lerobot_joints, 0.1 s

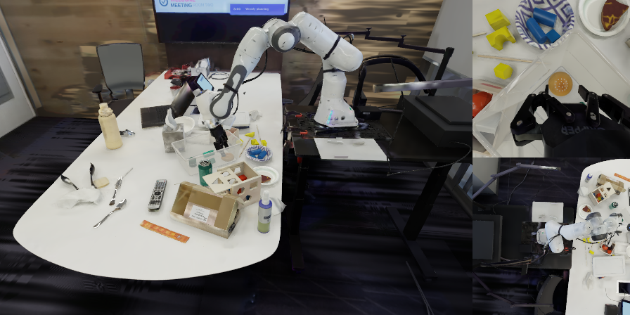R joints 17 57 -7 -96 18 133 6, 542 121 43, -34 6 -94, 16 99 0, 75. Camera 416 1377 838, 5 -83 -55, -100 -5 0
{"j1.pos": 16.7, "j2.pos": 57.4, "j3.pos": -6.9, "j4.pos": -95.8, "j5.pos": 17.6, "j6.pos": 133.3, "j7.pos": 5.9, "grip.pos": 85}

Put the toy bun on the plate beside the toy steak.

{"j1.pos": 17.0, "j2.pos": 59.3, "j3.pos": -6.5, "j4.pos": -96.5, "j5.pos": 17.8, "j6.pos": 137.4, "j7.pos": 6.0, "grip.pos": 85}
